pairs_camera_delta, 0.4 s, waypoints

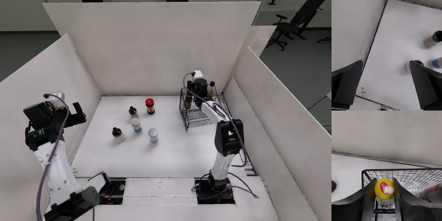R 168 -157 896, -18 -57 80, 98 -14 11, 31. L -462 32 640, -24 -37 90, 96 -22 17, 92. Camera 850, -1 -63 -77

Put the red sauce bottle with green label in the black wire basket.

R: position x=+1 y=+13 z=+15 rotation rx=+2.6 ry=-0.3 rz=+0.2 grip=-31 | L: position x=+0 y=+0 z=+0 rotation rx=+0.0 ry=+0.1 rz=+0.1
